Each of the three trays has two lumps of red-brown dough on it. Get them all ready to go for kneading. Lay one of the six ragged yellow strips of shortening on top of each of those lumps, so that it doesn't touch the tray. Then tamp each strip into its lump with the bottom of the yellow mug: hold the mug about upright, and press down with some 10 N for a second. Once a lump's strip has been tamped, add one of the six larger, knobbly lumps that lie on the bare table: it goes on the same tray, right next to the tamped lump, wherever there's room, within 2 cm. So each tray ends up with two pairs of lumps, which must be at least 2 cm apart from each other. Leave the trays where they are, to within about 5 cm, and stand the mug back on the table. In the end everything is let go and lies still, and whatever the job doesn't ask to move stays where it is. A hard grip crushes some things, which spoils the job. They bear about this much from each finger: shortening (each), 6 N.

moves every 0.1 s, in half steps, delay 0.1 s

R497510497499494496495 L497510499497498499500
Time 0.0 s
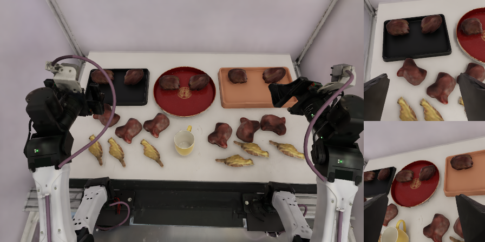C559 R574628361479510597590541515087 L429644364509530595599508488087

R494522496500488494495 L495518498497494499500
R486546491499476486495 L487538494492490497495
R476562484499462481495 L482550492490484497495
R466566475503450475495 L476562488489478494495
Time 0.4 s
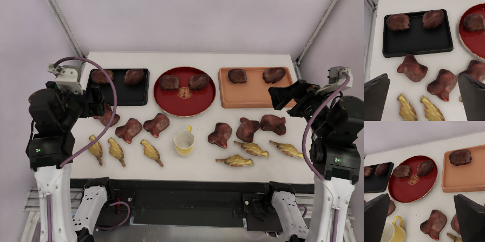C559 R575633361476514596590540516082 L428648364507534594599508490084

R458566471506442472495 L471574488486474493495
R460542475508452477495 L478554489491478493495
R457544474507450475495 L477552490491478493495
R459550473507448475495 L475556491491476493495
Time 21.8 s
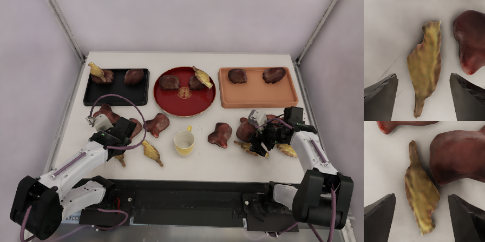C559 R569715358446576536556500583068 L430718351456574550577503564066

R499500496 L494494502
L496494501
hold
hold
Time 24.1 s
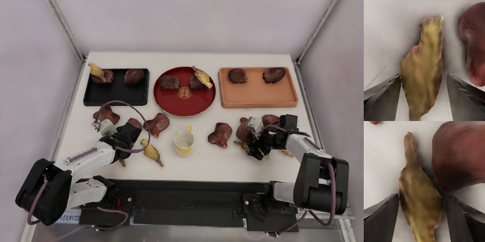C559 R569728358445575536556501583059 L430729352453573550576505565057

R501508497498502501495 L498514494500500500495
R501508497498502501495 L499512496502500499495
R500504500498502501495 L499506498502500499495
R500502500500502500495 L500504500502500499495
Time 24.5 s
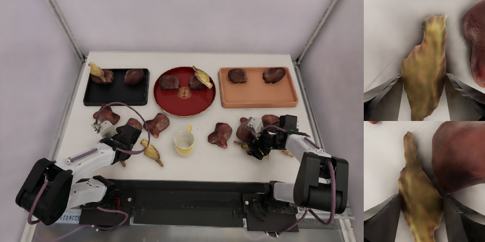C559 R569729358445575536556502583053 L429730351453573550576505565052

R500502500500500500495 L500500500500500500495
R499502498500500500495 L500500500500500500495
R499500498499500498495 L502500499499502498495
R499500498499500498495 L502500499499500498495
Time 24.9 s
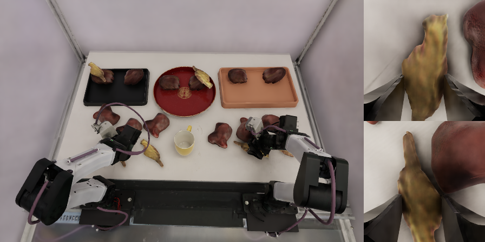C559 R569729358445575536557502582048 L429731351453572550576505565046

R502500499499500498495 L502500499499500498495
R502486499499500498495 L502480499500502500495
R502470499499500498509 L500458500500500500495
R501442502 L501426508500510500495
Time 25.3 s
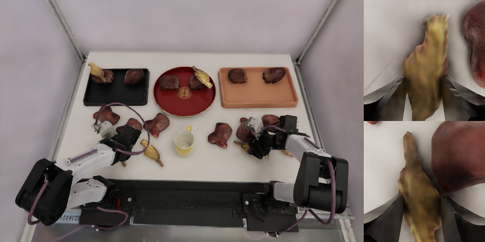C559 R569729358445575536557502582046 L429730351453572551576504565042

R501414504499502498500 L505400517498518501495
R500404528502506499500 L506406541496530501509
R496410543500508500500 L504424552491538506500
R494430543498510501500 L500452554486540508500
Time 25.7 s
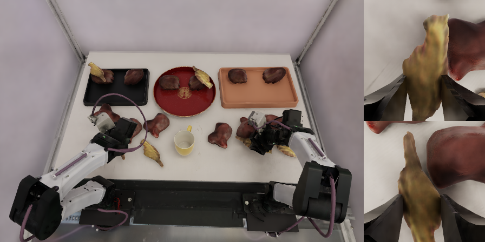C559 R570719360446575538558501581046 L431717356459571558580498560041

R492440561498510501500 L511460571490546506500
R492450572496512500500 L521460591494550502500
R491458575496512500500 L523460596500548500500
R492460583499514498500 L525458606504550499500
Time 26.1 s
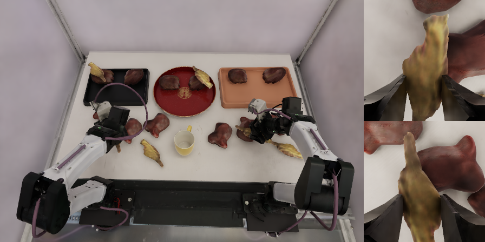C559 R569712369447575540562502579046 L430715364466575557589505546041

R493460589504516499500 L528456612508552499500
R494460593506514498500 L526458608508550499500
R494460604507514497500 L528458612510552498500
R494460608510514498500 L526458614511552496500
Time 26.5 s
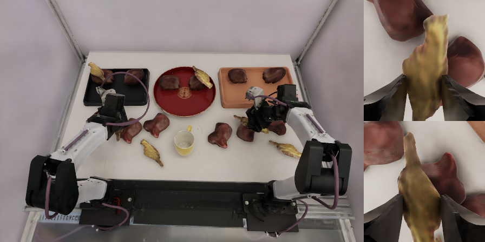C559 R568710379449576540567505574046 L432713376478576561596506528041

R493462602510514498500 L525458611511550496500
R492462604510514498500 L526460614512550497500
R491462607510514498500 L529460615514552497500
R492462604510514498500 L527462610514550497500
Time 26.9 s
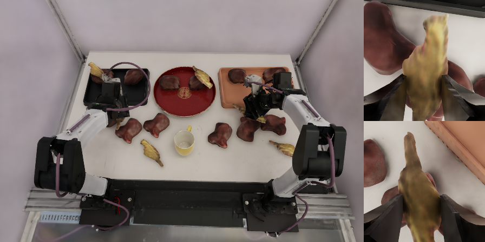C559 R567708391452577542571506571046 L434712387489577563599504512041

R490466605512514497500 L523462611514550497500
R490466605510514498500 L523462611514552497500
R491468601512514497500 L524462609514550497500
R491468607512514497500 L524464609514550497500
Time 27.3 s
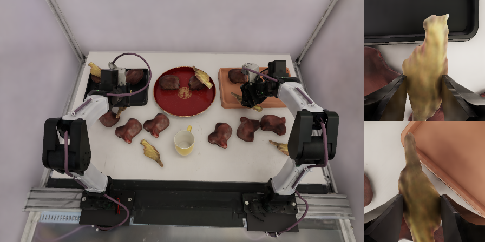C559 R566707406455577546576505565046 L436712403504577563599503490041

R490468605509514496500 L526466608512552497500
R489468601509512496500 L523468601512550497500
R488470600509514496500 L522474597509550496500
R487476591506514498500 L521480591506552498500
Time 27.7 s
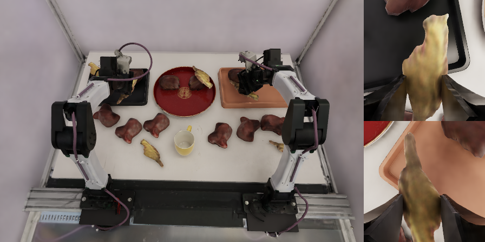C559 R565705421458576550579503561046 L439710418517575564596502471041

R489478586504514499500 L521480584505548496500
R489482591504514499500 L521484584505550496500
R490484588503514497500 L521488580503552497500
R490484582503512497500 L520488576503550497500
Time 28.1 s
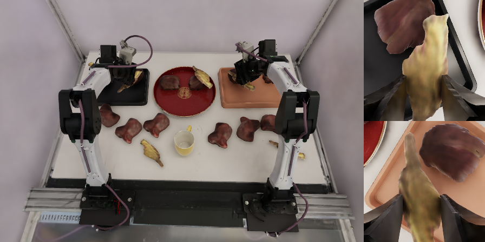C559 R564706433461575553583503556046 L440711430528575560590502456041

R489484569503512497500 L518492566503546497500
R490486551501510497500 L516494545500542496500
R491486542501508497500 L514492535500536494500
R493484535503506497500 L513490527501532493500
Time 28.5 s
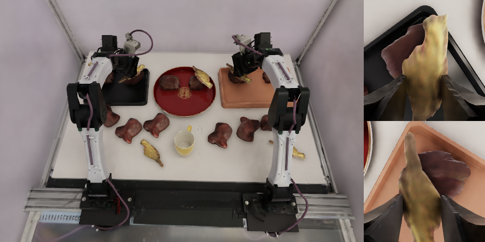C559 R564707445465575555586503551046 L442712444538575554579503439041

R492484529503506497500 L510488520501528493500
R491482521 L509488512501524493500
R491482521504504499500 L506488510501520493500
R491484521506502498500 L506490510501520493500
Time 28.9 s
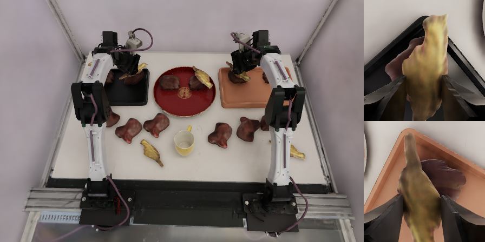C559 R564708449466576555587503549046 L443714448543575550574503433041

R491486521506502498500 L505490513501520493500
R492488523506502498500 L505492513503520492500
R492484523506504498500 L505494507501518493500
R492480518507502497500 L504490500501514493500
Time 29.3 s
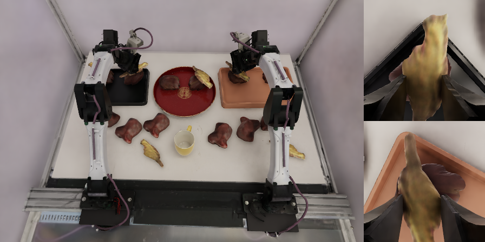C559 R564710451467576555588504548046 L444715451546575548570502429041

R492476512507502497500 L504482500503512492500
R491474510507500497500 L504478500503510492500
R491474510507500497500 L504476500505510491500
R493474509507500497500 L503476503505510491500
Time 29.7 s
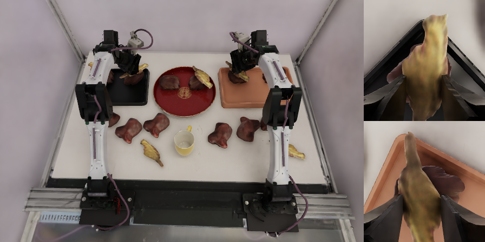C559 R564710451467576556588503547046 L444716451546576546569502428041

R493474509507500497500 L503478501505510491500
R495478509506500498500 L501480502506508493500
R500484504 L503488501504506494500
R503490503 L504492500
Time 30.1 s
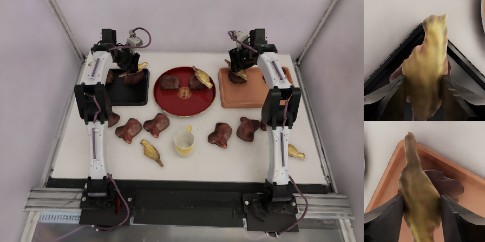C559 R562707453468575558588501547046 L443714451549574546567501426041

L506494500
R503502497 L504496500
L503496501
hold
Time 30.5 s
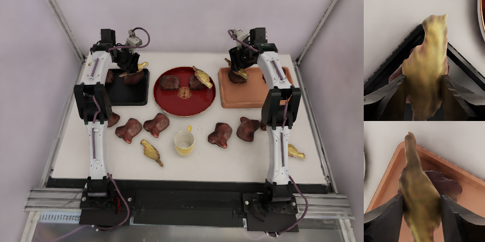C559 R562707453468575558588501547046 L444714451551573545566500425041

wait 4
R503506503500504500500 L498502501501500504500
R504510505501508502500 L494508500505502507500
R505516507501510502500 L491514499506502509500
R506520509501512502500 L490520497506502510500
R504518509503510501500 L491512499508500510500
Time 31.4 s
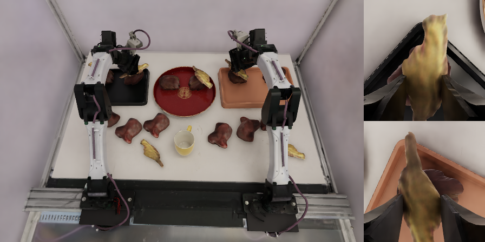C559 R563708452469576557589501546046 L444716451551573545565501424041

R501516513506506500500 L490514502506500509500
R500512511506504500500 L489512500503498507500
R500504511506502500500 L487512501503498507500
R499504509504502500522 L489512500501498508525
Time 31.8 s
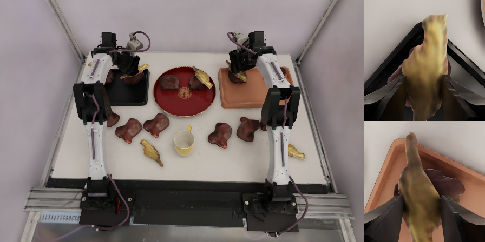C559 R563711453471576558590502543046 L444717451551572546565503424041

R499504507504502500522 L489512500501498508525
R500504506504502499516 L490514497499498507519
R500504504 L491514495498496505500
R499484503 L491502495498496505500
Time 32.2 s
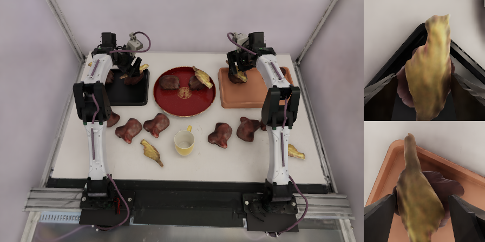C559 R564712453471575559590502543068 L443717451550572547564505424066

R499468503 L495486493
R498438501504500500500 L495468493
R498412501507500501500 L495452493
R499410492505506502500 L498422494501498502500
